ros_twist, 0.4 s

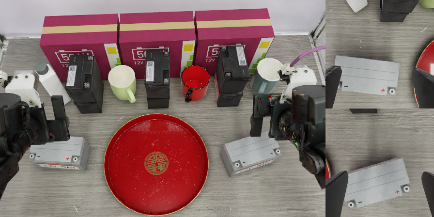R 298 -256 215, 75 3 -66, 4 -100 1, 85. L 290 279 227, 79 1 -61, 3 -100 2, 86. Camera 1 0 858, 45 1 -89, 0 -100 -1

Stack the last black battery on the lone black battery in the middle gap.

right_twist: {linear: {x: 0.000, y: 0.000, z: 0.000}, angular: {x: 0.00, y: 0.00, z: 0.00}}
right_gripper: {position: 0.086}
left_twist: {linear: {x: 0.000, y: 0.002, z: 0.000}, angular: {x: 0.00, y: 0.01, z: 0.00}}
left_gripper: {position: 0.086}
